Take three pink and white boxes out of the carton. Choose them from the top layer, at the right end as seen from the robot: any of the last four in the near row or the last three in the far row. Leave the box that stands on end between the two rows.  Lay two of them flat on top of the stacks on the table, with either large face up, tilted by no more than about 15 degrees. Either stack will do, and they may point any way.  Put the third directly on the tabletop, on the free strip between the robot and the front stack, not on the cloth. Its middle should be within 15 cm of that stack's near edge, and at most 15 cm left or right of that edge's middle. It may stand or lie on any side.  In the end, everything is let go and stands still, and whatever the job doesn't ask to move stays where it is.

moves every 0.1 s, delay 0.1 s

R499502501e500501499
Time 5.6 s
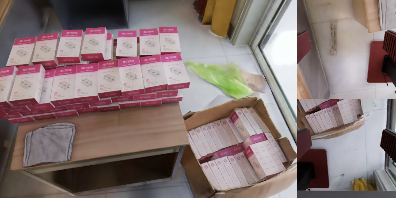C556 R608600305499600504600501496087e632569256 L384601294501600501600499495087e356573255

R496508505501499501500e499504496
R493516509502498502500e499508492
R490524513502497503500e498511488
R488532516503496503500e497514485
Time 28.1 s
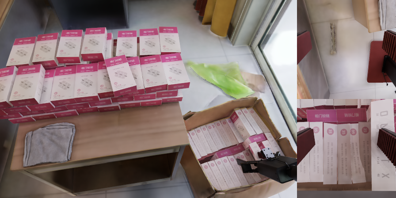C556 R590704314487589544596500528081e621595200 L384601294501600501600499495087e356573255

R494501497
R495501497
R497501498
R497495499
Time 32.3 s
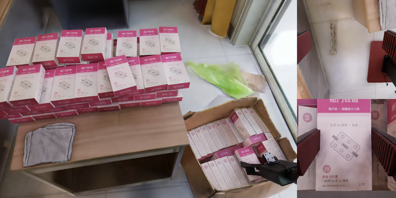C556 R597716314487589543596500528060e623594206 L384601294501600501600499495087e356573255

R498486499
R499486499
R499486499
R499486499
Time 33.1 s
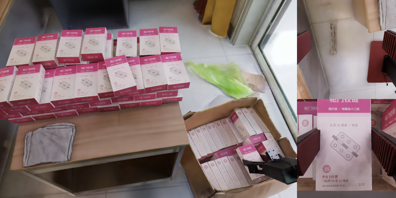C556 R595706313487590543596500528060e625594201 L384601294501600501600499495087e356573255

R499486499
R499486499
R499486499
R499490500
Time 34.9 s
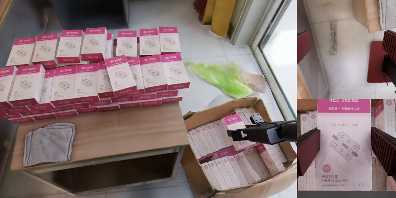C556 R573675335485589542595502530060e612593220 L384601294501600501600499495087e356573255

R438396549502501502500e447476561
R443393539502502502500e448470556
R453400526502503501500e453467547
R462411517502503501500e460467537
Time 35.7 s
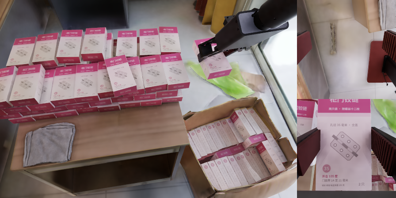C556 R541610358485587546597504524060e582575255 L384601294501600501600499495087e356573255

hold
hold
hold
R487500499500499501500e497497502
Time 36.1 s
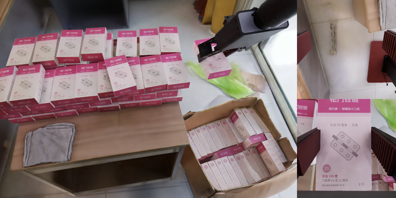C556 R541610357485588545597504524060e581574255 L384601294501600501600499495087e356573255

R454500497499497501500e490487509
R422500493498494500500e483474518
R412502488498492498500e479466522
R425505487499494496500e480463521
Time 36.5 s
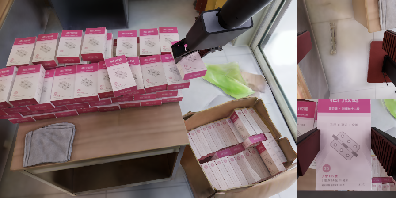C556 R519611357483589543596505528060e577568259 L384601294501600501600499495087e356573255

R448507490500496494500e484467516
R474504496501498495500e489478510
R490502498e496492504
hold
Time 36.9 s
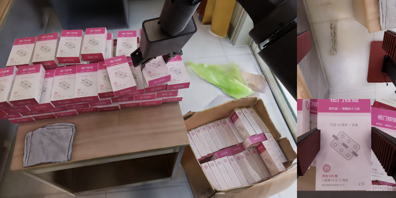C556 R499613353485590542595501532060e571556265 L384601294501600501600499495087e356573255

hold
hold
hold
R499505499
R499511498
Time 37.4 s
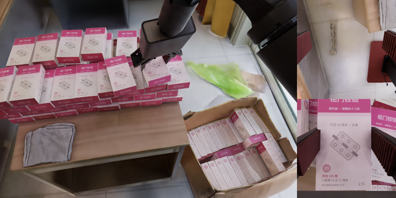C556 R500613354486590542595500532060e571556266 L384601294501600501600499495087e356573255

R499514498
R500510499
R500507499
R500507499
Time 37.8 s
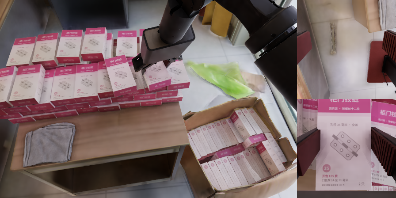C556 R500617354486590542595500532060e572558265 L384601294501600501600499495087e356573255

R500505500500500500521
R500502500500500500521
R500501500500500500516
hold
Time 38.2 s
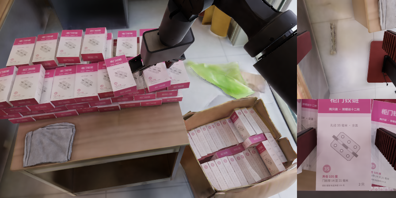C556 R500619354486589542595500532078e572558264 L384601294501600501600499495087e356573255

hold
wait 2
R500494500
R500488500
R500485500
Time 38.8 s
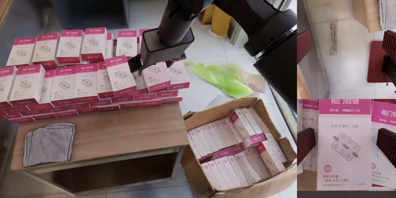C556 R500618354486589543595500532080e571558265 L384601294501600501600499495087e356573255

R500485500
R500485500
R500485500
R499485501
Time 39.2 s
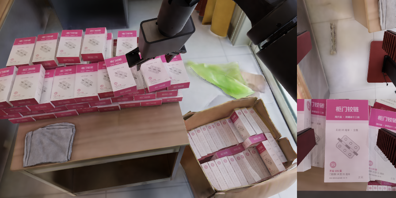C556 R499612353486589543595500532080e571556266 L384601294501600501600499495087e356573255

R499488501
R500494500
hold
hold
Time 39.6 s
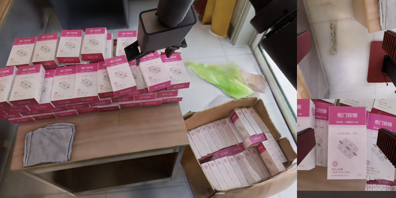C556 R499608353486589543595500532080e570554267 L384601294501600501600499495087e356573255

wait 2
R505501501499499501500e504505499
R519502504498498505500e515518496
R542503511498499508500e530533491
R568504517501500509500e540540486
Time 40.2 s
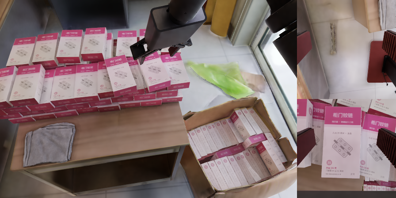C556 R504607355480589541594505535080e575559265 L384601294501600501600499495087e356573255

R584502520504502507500e544541481
R584501516505503503500e538533482
R560502509503503501500e525520487
R526500504e511508495
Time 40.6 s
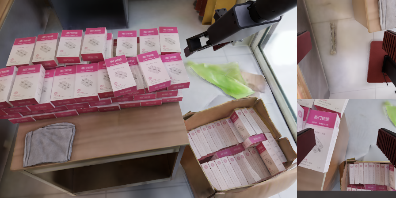C556 R535607361474585546593509534080e589573259 L384601294501600501600499495087e356573255

R506502500
hold
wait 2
R503507500e503503497
R510527498500499500500e511511489
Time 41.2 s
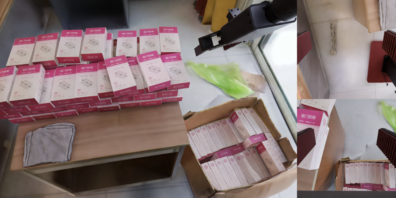C556 R540608361475584547594510533080e592575256 L384601294501600501600499495087e356573255

R522554495499499499500e521521478
R536578489498500498500e530527467
R548595480497500498500e538530457
R560604469497501498500e543529447
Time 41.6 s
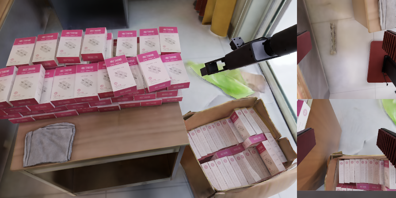C556 R549631358474585546593509535080e601583246 L384601294501600501600499495087e356573255

R571606459497502497500e546525440
R577602449498503496500e545519437
R581593442498504495500e543512436
R581581439498505495500e538505440
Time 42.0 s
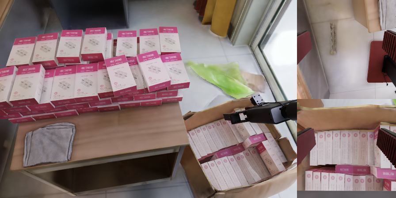C556 R577673340479587545594506533080e617592222 L384601294501600501600499495087e356573255

R572564442498505495500e531500449
R558546452498503496500e523497461
R536526470498502497500e514497477
R514511487e505499491
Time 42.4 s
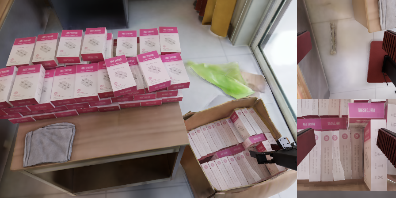C556 R602696318487589543596501528080e628593203 L384601294501600501600499495087e356573255

R503502498
hold
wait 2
R499506500
R499512501
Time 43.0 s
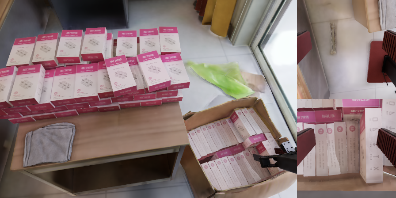C556 R604698316488590543596500527080e629593201 L384601294501600501600499495087e356573255

R498514501
R498513501
R499512501
R499512500
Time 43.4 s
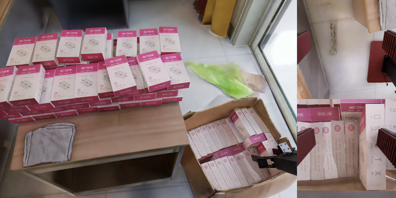C556 R605703317489590543596499527080e627593203 L384601294501600501600499495087e356573255

R494507498
R489502496
R490501496
R490501495
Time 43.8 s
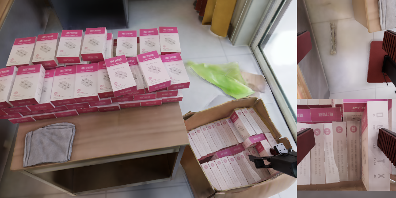C556 R603705318489589544596498527081e625593203 L384601294501600501600499495087e356573255

R489501495
R489501495
R493501496
R493501496
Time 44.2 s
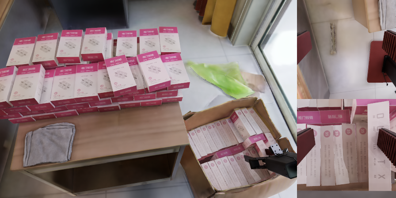C556 R598704317488589544596499527081e623594202 L384601294501600501600499495087e356573255

R494502496
R493501496
R494501496
R495501497
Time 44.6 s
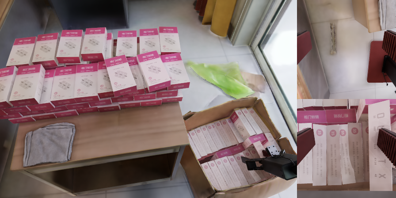C556 R595704316488589544596499527081e622595202 L384601294501600501600499495087e356573255

R497501498
R497495498
R496489498
R496487498
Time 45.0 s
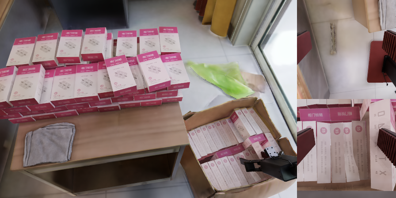C556 R593704314488589543596500527081e621595201 L384601294501600501600499495087e356573255

R498491499
R500497500
hold
hold
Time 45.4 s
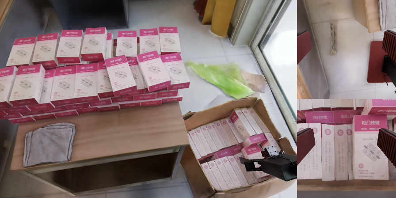C556 R592701314488589543596500527081e621595200 L384601294501600501600499495087e356573255

hold
R505504501
R509507502
R511508503
R512508503
R507505502
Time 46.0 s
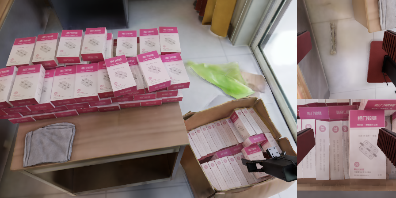C556 R596704314488590543596500527081e622594201 L384601294501600501600499495087e356573255

R507506502
R509508503
R511508503
R512508503
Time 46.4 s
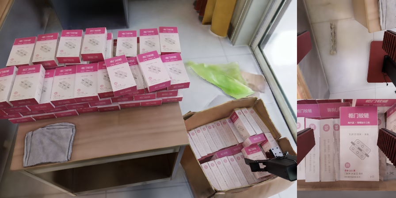C556 R600707315488590543596500527081e624594202 L384601294501600501600499495087e356573255

R508506502
R505507502
R505511502
R505510501
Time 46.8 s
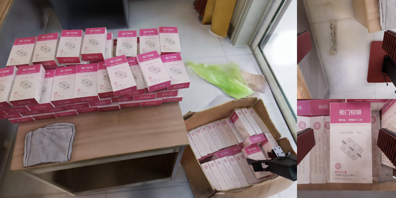C556 R603710316488590543596500527081e625594204 L384601294501600501600499495087e356573255

R503510500
R500512501
R500513501
R500513500
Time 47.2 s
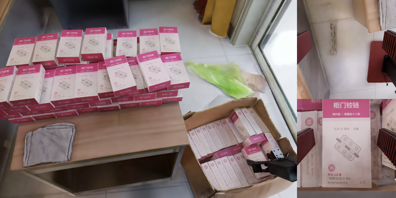C556 R604715316488590543596500527081e625593207 L384601294501600501600499495087e356573255

R499507500500500501495
R499502500500499501495
R499501499500500500492
R500500500500500500492
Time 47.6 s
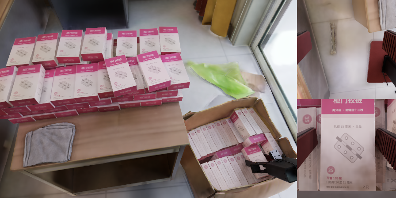C556 R604717316487589543596501528075e624593208 L384601294501600501600499495087e356573255

R500500500500500500492
R500500500500500500492
R500500500500500500492
R500500500500500500492
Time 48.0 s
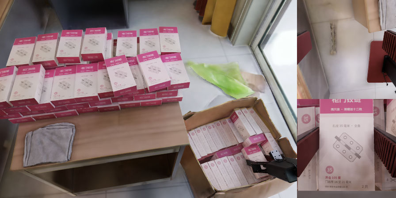C556 R604717316487589543596500528063e624593208 L384601294501600501600499495087e356573255

R500500500500500500492
R500500500500500500492
R500500500500500500495
R500500500500500500495
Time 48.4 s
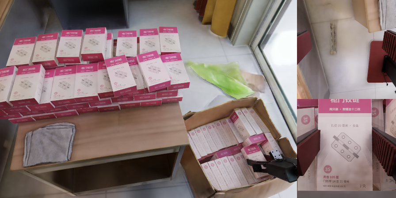C556 R604717316487589543596500528060e624593208 L384601294501600501600499495087e356573255

R499494500500500500506
R499488499
R499486499
R499486499
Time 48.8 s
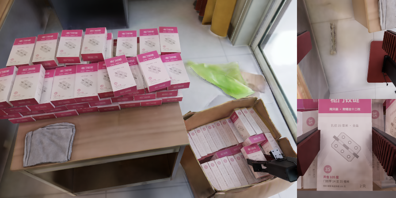C556 R603714316487589543596501527060e625593207 L384601294501600501600499495087e356573255

R498485499
R498486499
R499490499
R500490499
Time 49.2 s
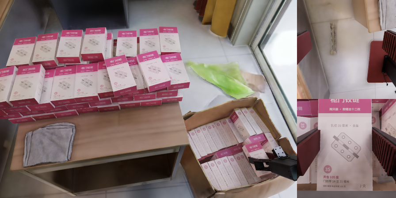C556 R602708316487589543596501528060e626593204 L384601294501600501600499495087e356573255

R499487499
R498486499
R498486499
R499486499
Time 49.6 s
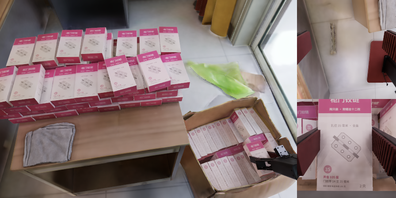C556 R602703315487589543596501527060e627593202 L384601294501600501600499495087e356573255

R499485499
R499490500
R500496500
hold
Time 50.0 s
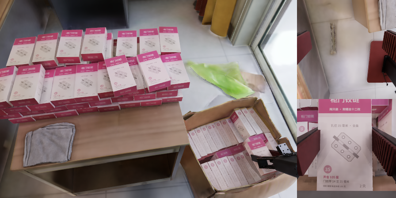C556 R601699315487589543596501528060e628593200 L384601294501600501600499495087e356573255

hold
hold
hold
hold
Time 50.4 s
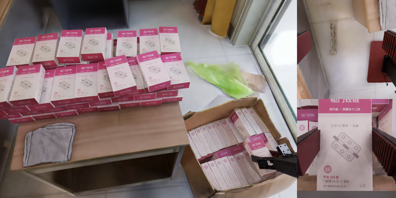C556 R601699315487590543596501528060e628593200 L384601294501600501600499495087e356573255

hold
R497498501500499500500e499500501
R489491504499496500500e496501505
R478481508498492501500e493502511
R467470511498489502500e490503516
R460461511498486503500e487503520
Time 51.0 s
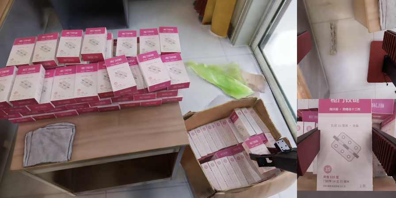C556 R596694316484590539593501536060e626593203 L384601294501600501600499495087e356573255

R454452509498482503500e484502524
R451445505498480503500e482501527
R450440500499478504500e481500528
R453436495499477504500e480499529
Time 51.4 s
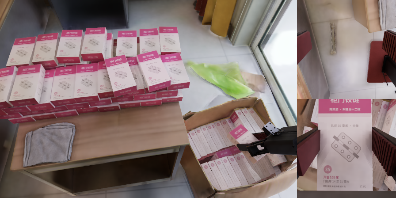C556 R578674319470591530579506561060e620594213 L384601294501600501600499495087e356573255

R458435490500476503500e480497529
R463437486501476503500e481496527
R470442483502478503500e482495524
R477449482502480502500e484495520
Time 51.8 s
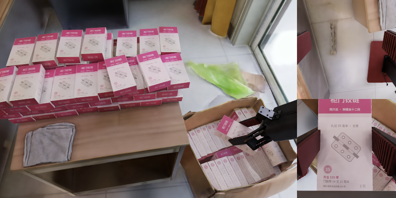C556 R561648315458589517553509585060e613593225 L384601294501600501600499495087e356573255

R483459483502483502500e487495518
R488470486501488501500e490496513
R494482492501493501500e494498507
R497492497501497501500e497499503
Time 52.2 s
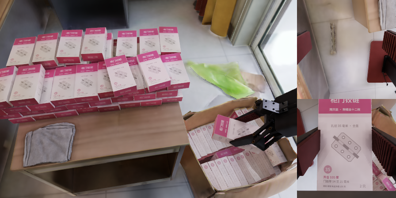C556 R554632309453588509533508594060e609591231 L384601294501600501600499495087e356573255

hold
hold
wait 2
R493500502e497499503
R472499506499498503500e490496510
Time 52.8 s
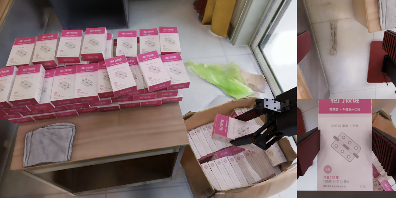C556 R554631309452587509531507595060e607591233 L384601294501600501600499495087e356573255

R445497509499495505500e481492519
R422496509498493506500e472487525
R406495506498491505500e466482530
R400496500499490503500e463477532
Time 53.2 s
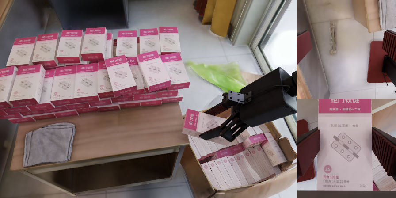C556 R529630313446584504524511596060e600587240 L384601294501600501600499495087e356573255

R401498494501489500500e461473531
R408501490503489497500e461469529
R423506488504490495500e464468526
R439507491506492494500e468468522
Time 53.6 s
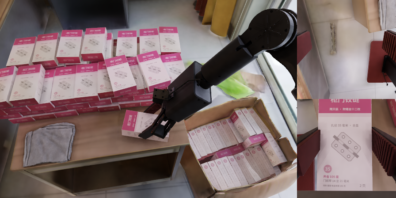C556 R490630313447584497510510599060e585576253 L384601294501600501600499495087e356573255

R456508496507494493500e474472517
R472508499506495494500e480477512
R485505500504497496500e488486507
R495502500e495494503
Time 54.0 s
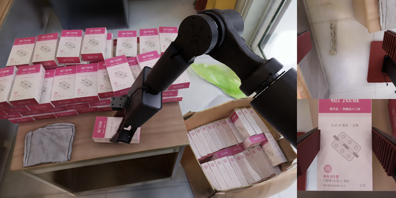C556 R473634311454589500503502600060e575566260 L384601294501600501600499495087e356573255

hold
hold
hold
hold
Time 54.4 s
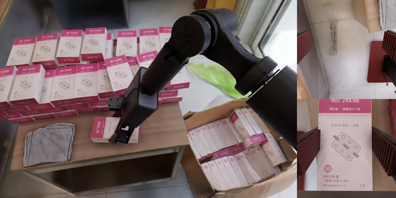C556 R472634312455589500502501600060e574565260 L384601294501600501600499495087e356573255

hold
R500506500
R500512500
R501515500
R501511499
